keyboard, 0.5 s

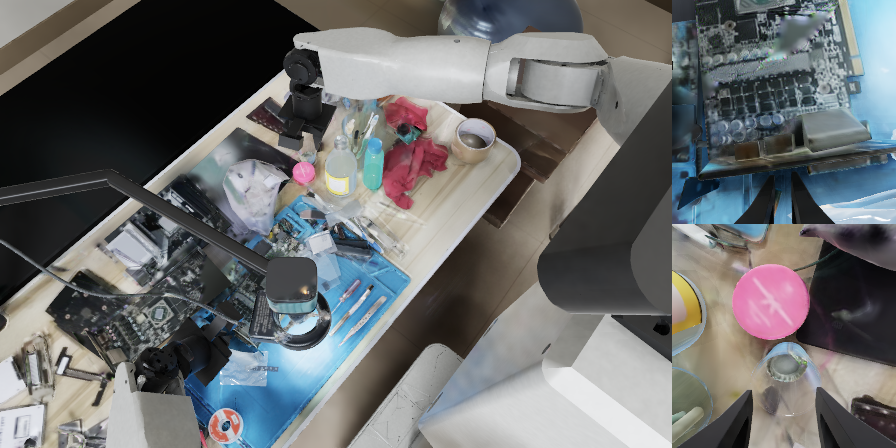R -59 889 617, -2 98 -18, -94 4 33, 39. L -207 923 204, 31 84 45, 71 11 -69, 10. Camera 941, 0 90 43, 100 0 0

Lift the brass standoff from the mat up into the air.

L> a6 r1 s1 e1 z6
